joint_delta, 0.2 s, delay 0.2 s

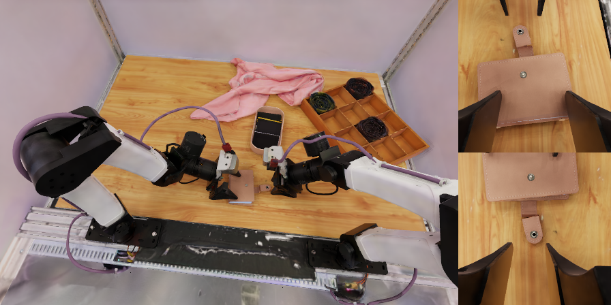R joints 30 74 29 -17 -40 -50, 171 -105 48, 0 74 -67, 100 0 0, 37. L joints -43 93 22 37 45 24, 163 5 44, -5 -92 -39, -100 4 2, 70. Camera -116 -3 714, 50 5 -86, 11 -99 0

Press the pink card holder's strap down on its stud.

R499508501504485501499 L506505490510476500501
